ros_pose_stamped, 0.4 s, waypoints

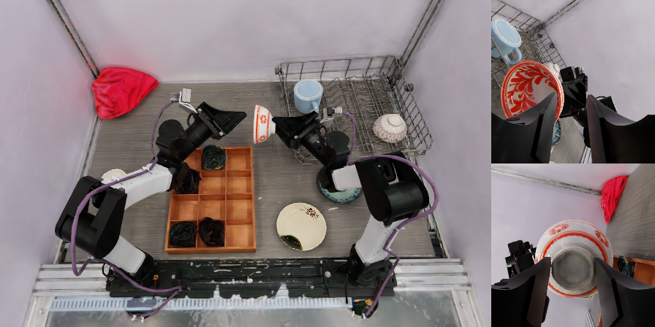R 396 -90 203, 77 63 9, 18 -7 -98, 47. L 370 25 281, 68 -71 14, -47 -28 84, 30. Camera -170 -5 965, 49 1 -87, -1 -100 -2
right_pose: {position: {x: 0.3964, y: -0.0896, z: 0.2026}, orientation: {x: -0.631, y: 0.233, z: -0.372, w: 0.639}}
right_gripper: {position: 0.0471}
left_pose: {position: {x: 0.3701, y: 0.0247, z: 0.2809}, orientation: {x: 0.651, y: 0.066, z: 0.466, w: 0.596}}
left_gripper: {position: 0.0298}

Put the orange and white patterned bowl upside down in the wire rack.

right_pose: {position: {x: 0.4266, y: -0.1043, z: 0.2781}, orientation: {x: -0.669, y: 0.118, z: -0.506, w: 0.531}}
right_gripper: {position: 0.0031}
left_pose: {position: {x: 0.3903, y: 0.0926, z: 0.2490}, orientation: {x: 0.723, y: 0.080, z: 0.472, w: 0.499}}
left_gripper: {position: 0.0300}
